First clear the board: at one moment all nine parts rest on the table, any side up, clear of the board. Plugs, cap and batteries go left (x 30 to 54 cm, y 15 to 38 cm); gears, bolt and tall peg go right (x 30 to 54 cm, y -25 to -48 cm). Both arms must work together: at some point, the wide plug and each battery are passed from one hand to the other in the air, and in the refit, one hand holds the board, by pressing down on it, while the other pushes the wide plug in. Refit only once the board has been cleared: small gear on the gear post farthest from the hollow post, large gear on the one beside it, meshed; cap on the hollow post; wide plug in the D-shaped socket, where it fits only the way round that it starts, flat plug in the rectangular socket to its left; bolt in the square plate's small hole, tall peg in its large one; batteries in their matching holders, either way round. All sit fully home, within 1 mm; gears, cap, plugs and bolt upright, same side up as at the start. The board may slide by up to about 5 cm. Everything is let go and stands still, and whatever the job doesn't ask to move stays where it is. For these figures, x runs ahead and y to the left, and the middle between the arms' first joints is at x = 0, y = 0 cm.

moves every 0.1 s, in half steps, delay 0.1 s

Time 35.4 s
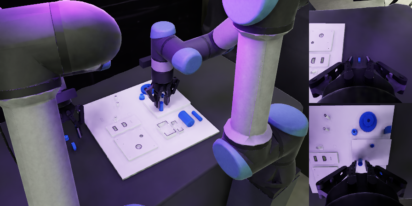C541 R511697480500600499585500553028 L438697436525588460416500446043

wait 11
R499500502
R496502502502498501500
R495502503
R495502503
R496502502
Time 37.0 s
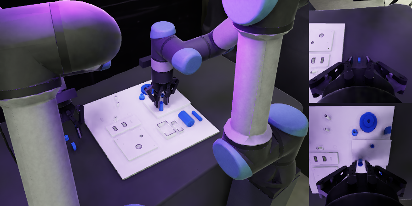C541 R510697480500600500584500554028 L438697436525588460416500446043

hold
hold
hold
R500500500500500500472
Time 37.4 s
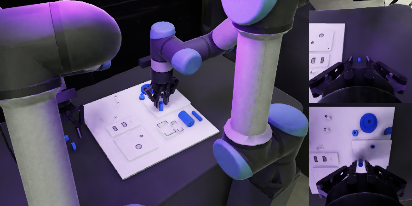C541 R510697480500600500584500554028 L438697436525588460416500446043

R500500500500500500472
R500500500500500500472
hold
R500500500500500500484
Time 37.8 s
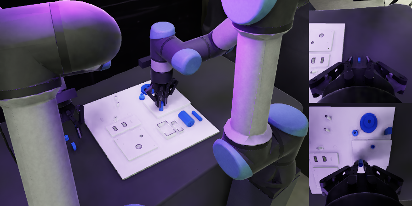C541 R510697480500600500584500554014 L438697436525588460416500446043

R500500500500500500486
R500500500500500500486
R500500500500500500486
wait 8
R500496500
R500494500
R500490500
R500488500
R500486500
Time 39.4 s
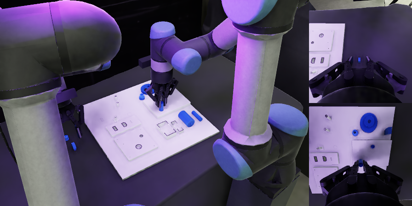C541 R510697480500600500584500554014 L438697436525588460416500446043

R500484500
R500484500
R499484502
R499478502
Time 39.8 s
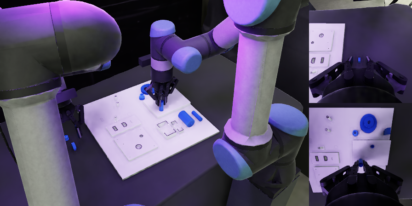C541 R510695480500600500584500554014 L438697436525588460416500446043

R499472502
R499466502
R500462500
R500460500
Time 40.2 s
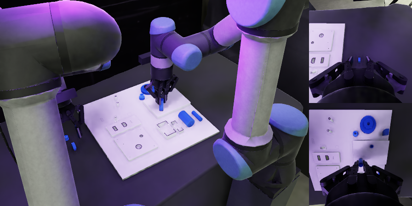C541 R510692480500600500584500554014 L438697436525588460416500446043

R500458500
R499466502
R499476502
R499484502
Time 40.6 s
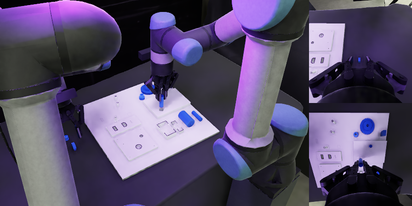C541 R510688480500600500584500554014 L438697436525588460416500446043

R499490502
R500492500
R500494500
R500496500
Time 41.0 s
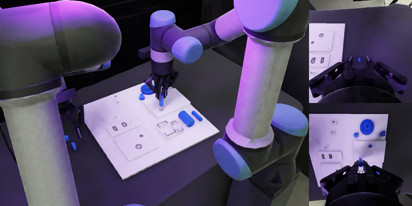C541 R510687480500600500584500554014 L438697436525588460416500446043

hold
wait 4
R516504516
R559510551
R619520595
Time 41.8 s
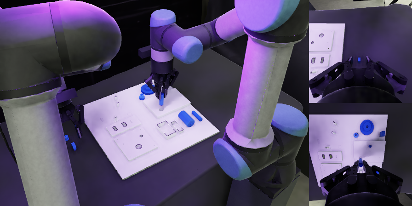C541 R511687481500600500584500554014 L438697436525588460416500446043

R683530627
R728536639
R689530607
R687530587
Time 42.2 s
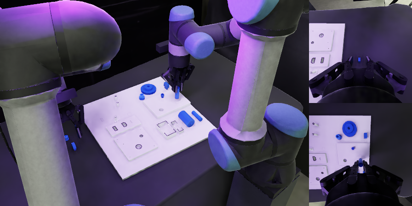C541 R532690497500600500584500554014 L438697436525588460416500446043

R651524559
R607518537
R569512520
R538508511
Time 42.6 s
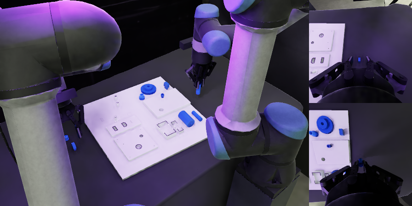C541 R548693503500600500584500554014 L438697436525588460416500446043

R519504502
R510504500
R504502498
hold
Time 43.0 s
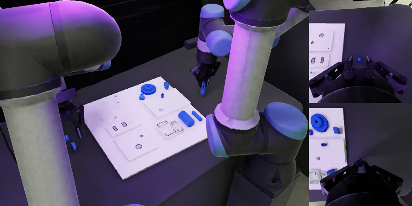C541 R551693504500600500584500554014 L438697436525588460416500446043

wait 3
R497510500
R498528499
R500538500
R500534500
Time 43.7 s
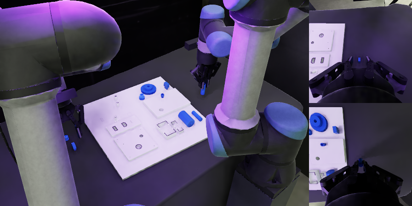C541 R551695504500600500584500554014 L438697436525588460416500446043

R500526500
R500516500
R500510500
R501506498
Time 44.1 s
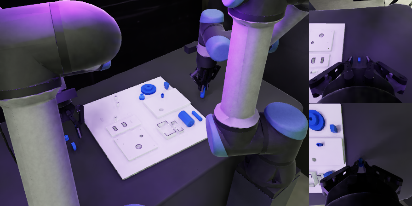C541 R551697504500600500584500554014 L438697436525588460416500446043

hold
hold
hold
R500502500
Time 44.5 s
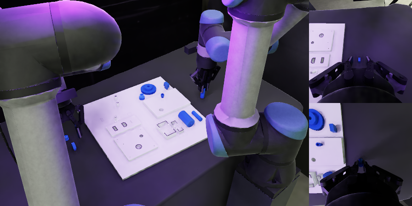C541 R551698504500600500584500554014 L438697436525588460416500446043

R500502500
R500504500
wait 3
R500500500498500499514
R500500500498500499514
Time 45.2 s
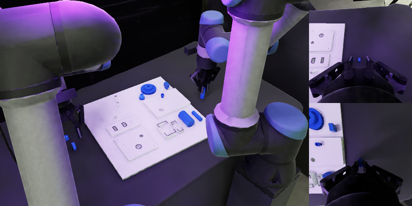C541 R551699504500600500584500554014 L438697436525588460416500446043

R500500500498500499514
R499498502500500500514
R499498502500500500509
hold
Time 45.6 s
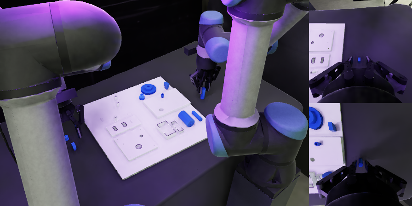C541 R551699504500600499584500554028 L438697436525588460416500446043

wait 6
R500490500
R500482500
R500474500
R500468500
R500464500
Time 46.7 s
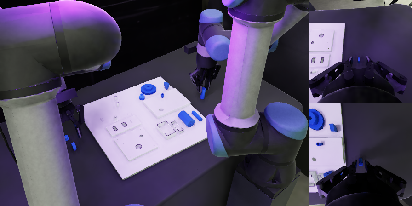C541 R551697504500600499584500554028 L438697436525588460416500446043

R500462500
R499462502
R499462502
R500472500
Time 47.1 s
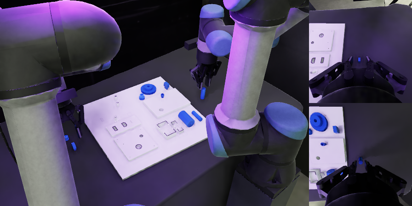C541 R551692504500600499584500554028 L438697436525588460416500446043

R500480500
R500488500
R502494501
hold
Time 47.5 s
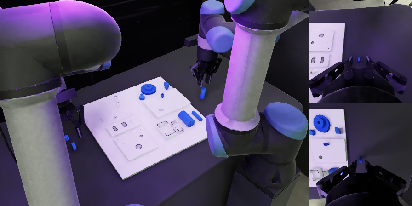C541 R551690504500600499584500554028 L438697436525588460416500446043

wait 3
R477502502
R422510503
R348524496
R281540480
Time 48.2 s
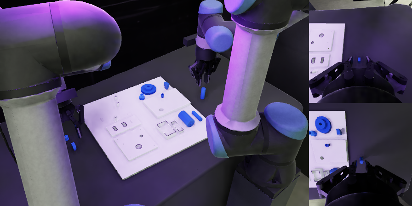C541 R546690504500600499584500554028 L438697436525588460416500446043

R248550460
R296542461
R333538458
R393526469
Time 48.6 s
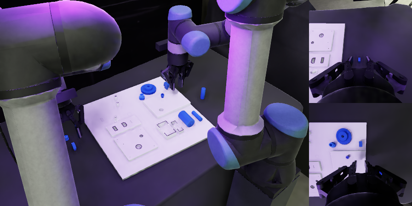C541 R519695501500600499584500554028 L438697436525588460416500446043

R435516478
R465510486
R482506493
R491506498
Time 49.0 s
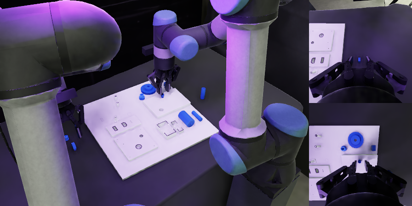C541 R512696499500600499584500554028 L438697436525588460416500446043

R496504499
R497504500
hold
hold
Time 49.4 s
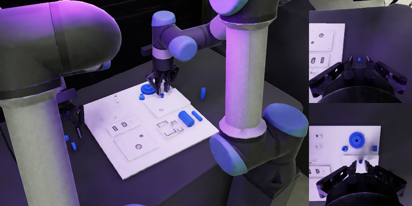C541 R511697498500600499584500554028 L438697436525588460416500446043

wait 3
R501506498
R500516500
R500522500
R501522498
R503516497
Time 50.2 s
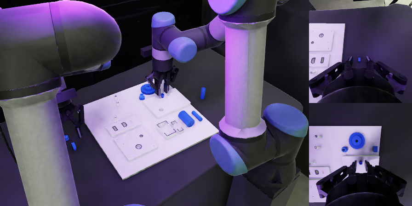C541 R511698499500600500584500554028 L438697436525588460416500446043

R503510497
R503506497
R503504497
R503504497
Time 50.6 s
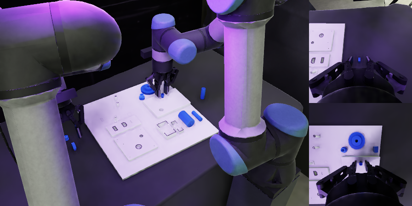C541 R511699499500600500584500554028 L438697436525588460416500446043

R503504497
R503502497
hold
hold
hold
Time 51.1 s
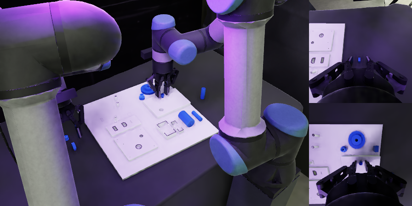C541 R511700498500600499584500554028 L438697436525588460416500446043

hold
hold
R499500502503500500472
R499500502503500500472
R499500502502500501472
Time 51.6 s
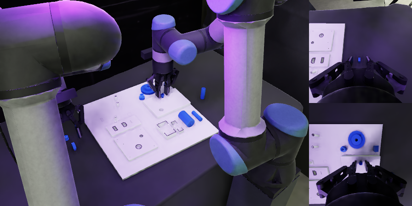C541 R511700498500600500584500554028 L438697436525588460416500446043

hold
R498500499500500500484
R498500499500500500489
R500500500500500500489
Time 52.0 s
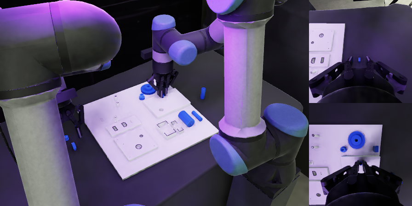C541 R511700498500600500584500554011 L438697436525588460416500446043

R500500500500500500489
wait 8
R500496500
R500492500
R500490500
R500488500
R500486500
R500486500
R500486500
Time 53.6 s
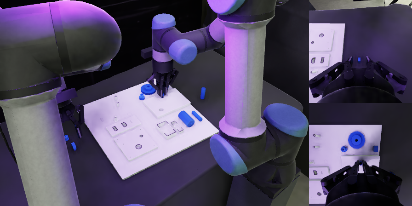C541 R511699498500600500584500554011 L438697436525588460416500446043

R500486500
R499480502
R499472502
R499466502
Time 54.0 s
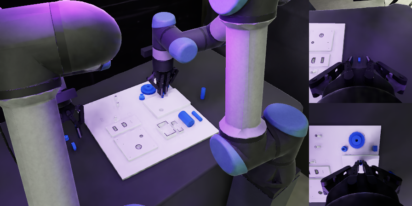C541 R511697498500600500584500554011 L438697436525588460416500446043

R499462502
R499460502
R499458502
R499458502
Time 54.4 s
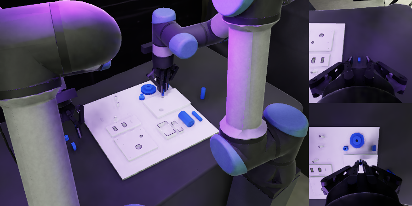C541 R511693498500600500584500554011 L438697436525588460416500446043

R499456502
R499466502
R499476502
R499484502
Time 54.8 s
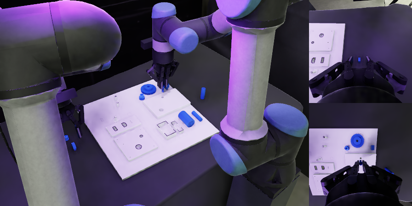C541 R511689498500600500584500554011 L438697436525588460416500446043

R497490503
R497494503
hold
hold
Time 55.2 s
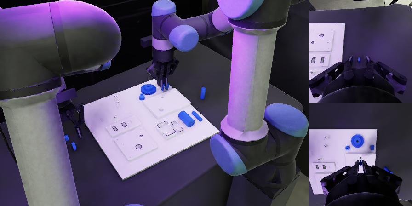C541 R511687498500600500584500554011 L438697436525588460416500446043

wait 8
R520508511
R561524540
R619544572
R668560595
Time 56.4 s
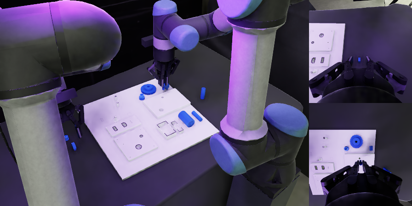C541 R515689501500600500584500554011 L438697436525588460416500446043

R694566598
R675558580
R627542553
R581526531
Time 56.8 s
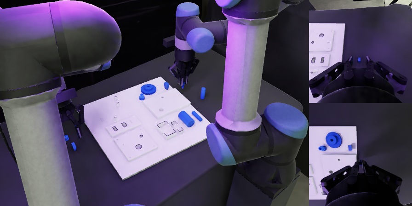C541 R536696512500600500584500554011 L438697436525588460416500446043

R543514514
R522508505
R512504502
R506502499
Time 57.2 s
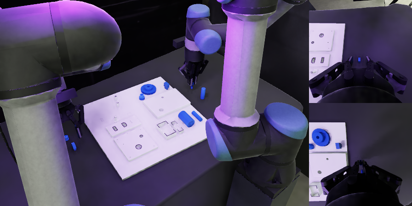C541 R541698514500600500584500554011 L438697436525588460416500446043

hold
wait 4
R497506500
R499518502
R499524502502500501490
